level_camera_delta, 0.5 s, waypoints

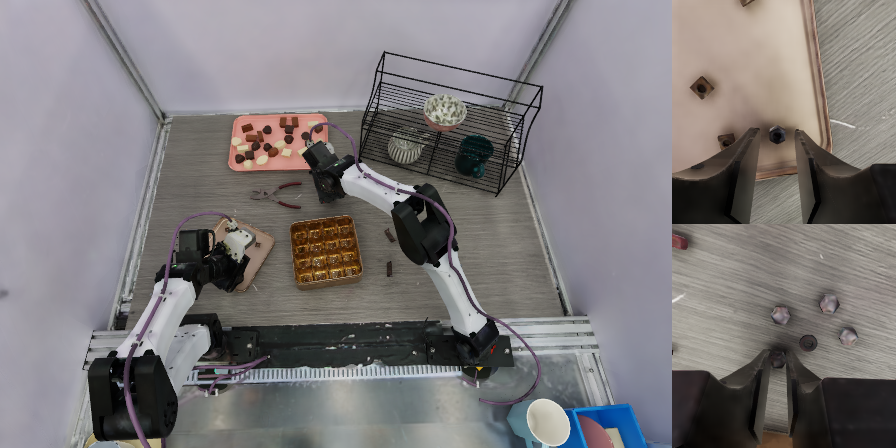R -32 921 555, -16 87 47, 95 0 32, 13. L -269 915 319, 34 83 44, 80 -1 -60, 30. Camera 939, -1 89 45, 100 1 0

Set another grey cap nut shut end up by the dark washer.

R499500500500500501517 L500501500500500500470
